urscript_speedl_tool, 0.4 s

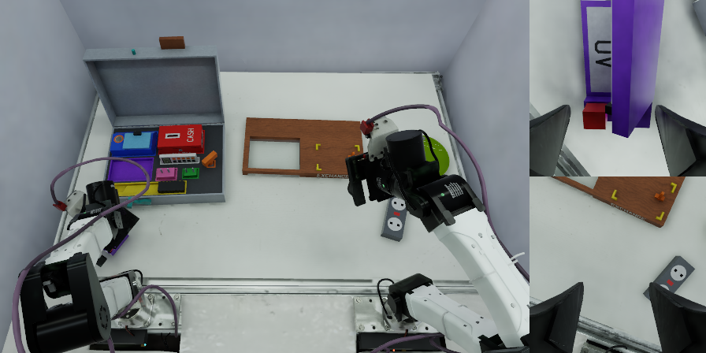R 220 734 398, -25 71 66, 93 -1 36, 67. L -388 947 340, -45 86 23, 49 3 87, 87. Camera 976, 0 87 49, 100 0 0

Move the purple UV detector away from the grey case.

speedl(in_tool([0.000, 0.000, 0.000, 0.00, 0.00, 0.00]), a=5) # right
rq_move(59) # right
speedl(in_tool([-0.003, 0.001, 0.015, 0.00, 0.00, 0.00]), a=5) # left
rq_move(1) # left
